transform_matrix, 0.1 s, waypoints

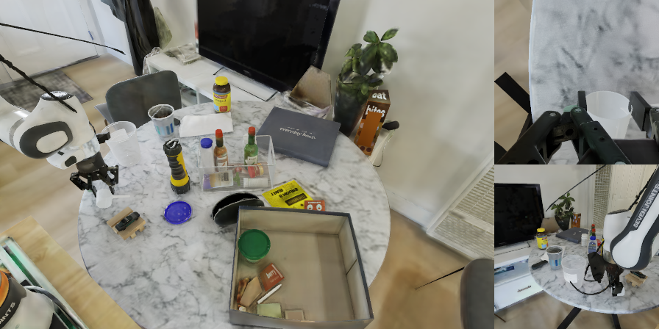R 331 236 30, -6 -7 -100, 79 -62 0, 48. Camera 130 -470 743, 58 40 -71, 58 -81 2
matrix: 0.617 0.785 -0.056 0.331 0.782 -0.619 -0.072 0.236 -0.091 0.000 -0.996 0.030; gripper: 0.048

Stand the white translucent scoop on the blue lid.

matrix: 0.625 0.778 -0.054 0.338 0.775 -0.628 -0.069 0.219 -0.088 0.001 -0.996 0.079; gripper: 0.007
